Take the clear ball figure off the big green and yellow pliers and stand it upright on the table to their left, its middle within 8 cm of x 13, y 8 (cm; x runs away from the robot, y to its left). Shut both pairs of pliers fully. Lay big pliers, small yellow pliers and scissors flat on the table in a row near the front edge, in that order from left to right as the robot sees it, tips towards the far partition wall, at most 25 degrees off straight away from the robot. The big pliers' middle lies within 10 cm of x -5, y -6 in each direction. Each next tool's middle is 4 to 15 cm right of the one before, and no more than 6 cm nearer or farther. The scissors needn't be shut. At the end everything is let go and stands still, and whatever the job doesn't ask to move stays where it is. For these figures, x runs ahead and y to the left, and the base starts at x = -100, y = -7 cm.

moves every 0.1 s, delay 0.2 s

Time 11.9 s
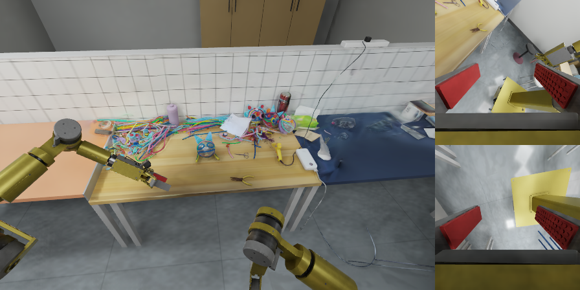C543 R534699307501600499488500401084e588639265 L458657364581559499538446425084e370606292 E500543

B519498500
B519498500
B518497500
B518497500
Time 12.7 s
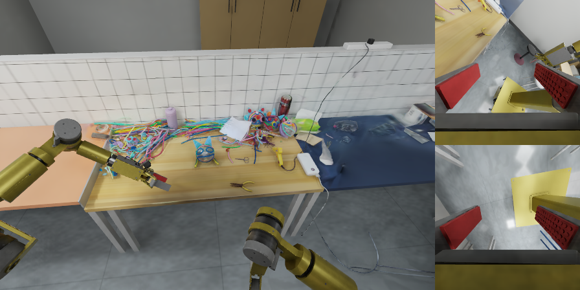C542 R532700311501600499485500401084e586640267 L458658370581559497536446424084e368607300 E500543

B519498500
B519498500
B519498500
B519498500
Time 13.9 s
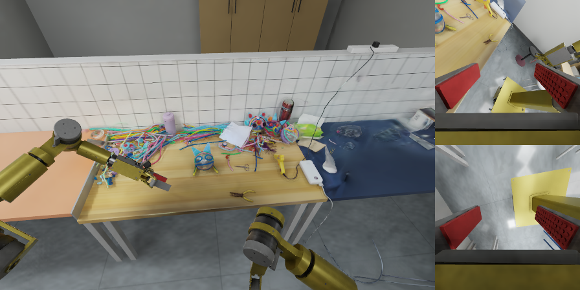C543 R530701308501600499486500401084e584641264 L456659366581559497537446424084e366608295 E500543

B519498500
B519498500
B518498500
B518498500
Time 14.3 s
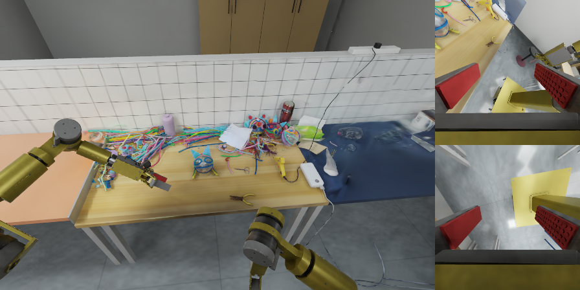C543 R534701310501600499487500401084e588641267 L459660368581559498537446425084e370609296 E500543

B518498500
B519498500
B519498500
B519498500
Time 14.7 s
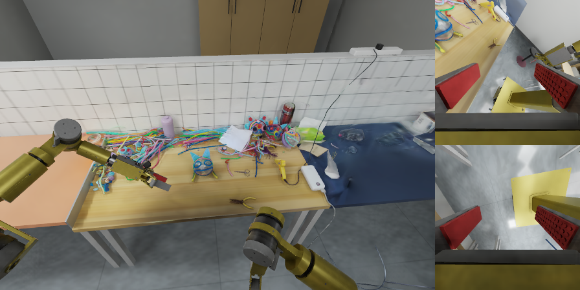C542 R529700311501600499485500401084e582640267 L455659370581559496536446424084e364608301 E500543

B519498500
B519497500
B519497500
B519497500
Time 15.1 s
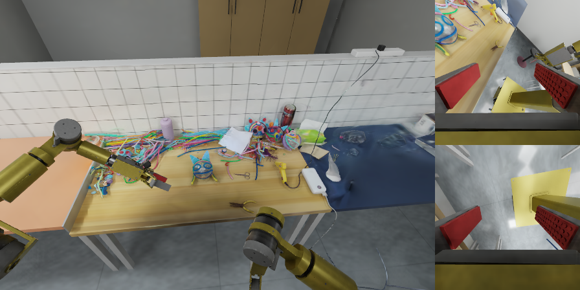C543 R532698310501600499486500401084e585638266 L457657368581559497537446424084e367606298 E500543

B519498501
B518498501
B518498500
B518498500
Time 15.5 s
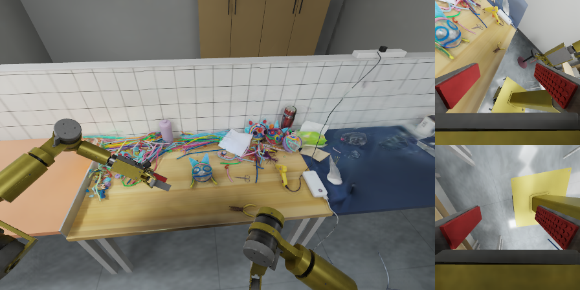C543 R532701308501600499486500401084e586640265 L458659367581559497537446424084e368608296 E500543

B519498500
B519498500
B519498500
B519498500
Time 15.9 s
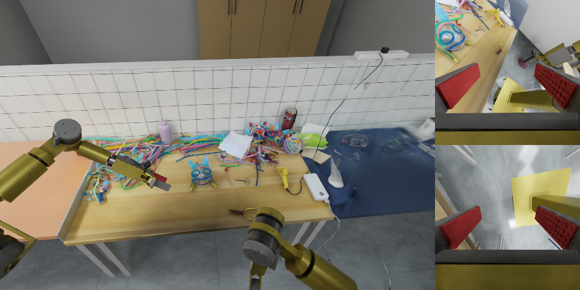C543 R531701311501600499485500401084e584640267 L457659369581559497536446424084e366608300 E500543

B519498500
B519498500
B519497500
B519497500
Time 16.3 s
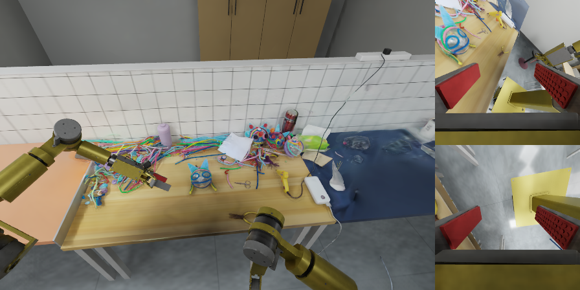C542 R532699310501600499486500401084e586639267 L458658369581559497537446424084e368607298 E500543

B518497500
B518498500
B518498500
B519498500
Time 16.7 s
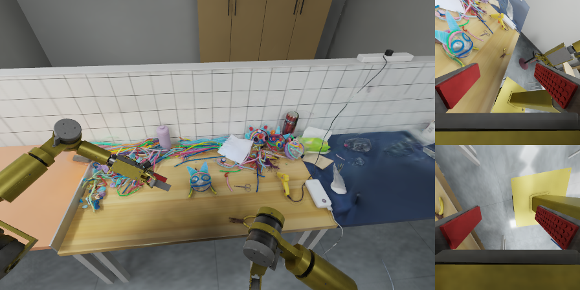C542 R533699312501600499488500401084e587639270 L458658369581559499538446425084e369607297 E500543

B519498500
B519498500
B519498500
B519498500
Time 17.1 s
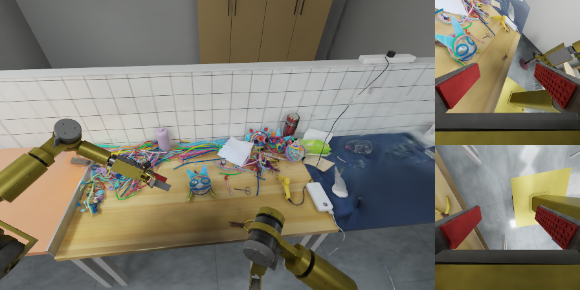C543 R532701308501600499486500401084e586641265 L458659367581559497537446424084e368608296 E500543

B519498500
B519498500
B518498500
B518497500
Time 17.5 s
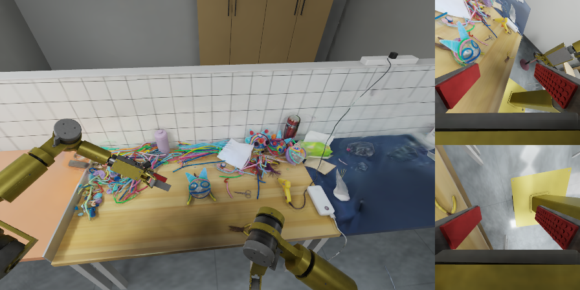C542 R534699309501600499485500401084e587639265 L460658368581559497536446424084e369607298 E500543

B518497500
B519497500
B519498500
B519498500
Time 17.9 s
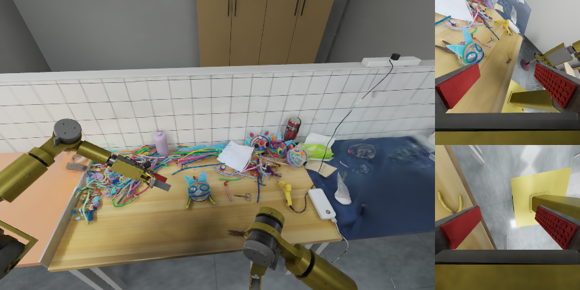C542 R532701310501600499486500401084e586640267 L457659368581559497537446424084e368608298 E500543

B519498500
B519498500
B519498500
B519498500
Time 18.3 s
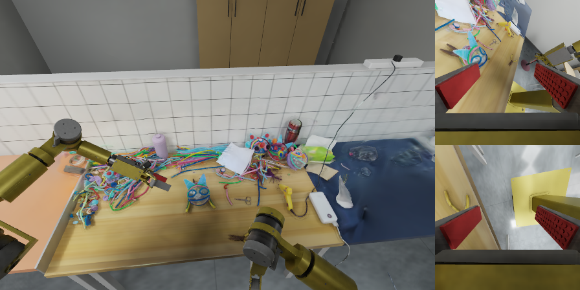C542 R529699310501600499484500401084e582639266 L456658370581559496535446424084e365607301 E500543

B518498500
B518498500
B518498500
B519497500
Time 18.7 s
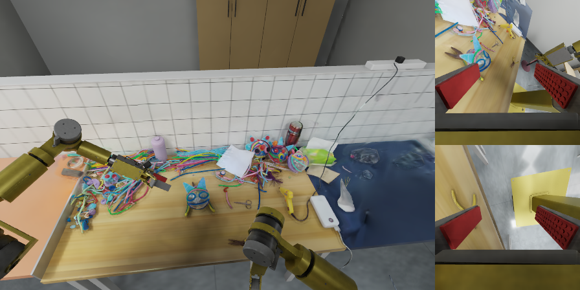C542 R532701309501600499485500401084e586641266 L458659368581559497536446424084e368608299 E500543

B519497500
B519497500
B519498500
B519498500
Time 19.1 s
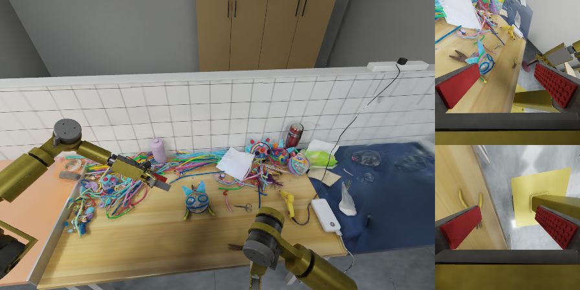C542 R532704312501600499485500401084e585644268 L458663371581559497536446424084e368612301 E500543

B519498500
B519498500
B519498500
B518498500
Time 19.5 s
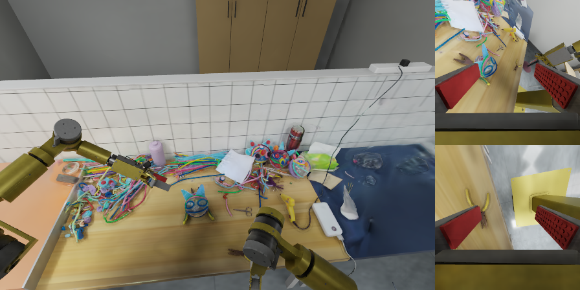C543 R528703307501600499484500401084e581642262 L455661367581559495535446423084e364610299 E500543

B518498500
B518498500
B519498500
B519497500
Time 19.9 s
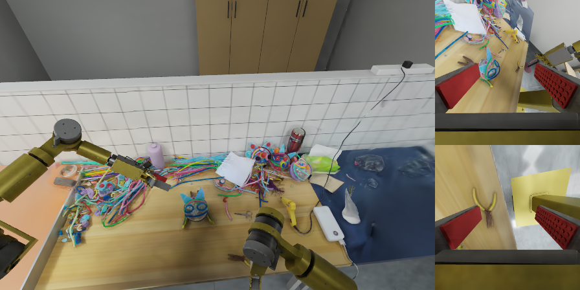C543 R534703311501600499485500401084e588643267 L460661370581559497536446424084e370610300 E500543

B519497500
B519497500
B519498500
B519498500
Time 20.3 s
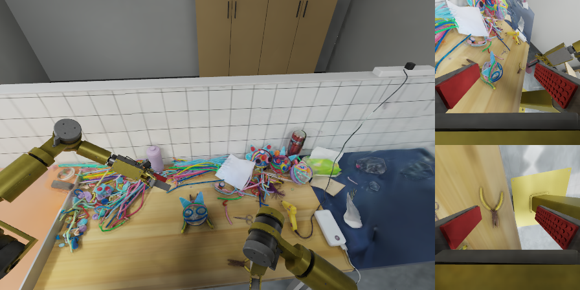C543 R533700310501600499486500401084e587640267 L459658369581559497537446424084e369607298 E500543

B519498500
B514498500
B508499500
hold
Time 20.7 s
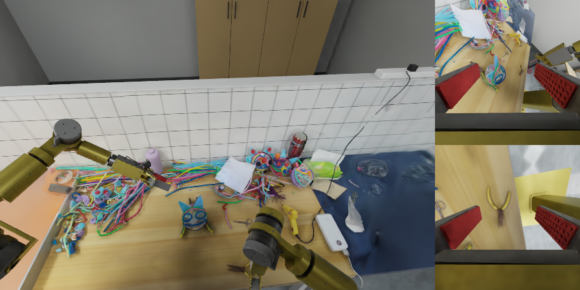C542 R534704313501600499486500401084e587643269 L459662372581559497536446424084e369611302 E500543

hold
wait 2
R501512502e505501499
R505538508500498500500e513503498
R512556511500497500500e519504497
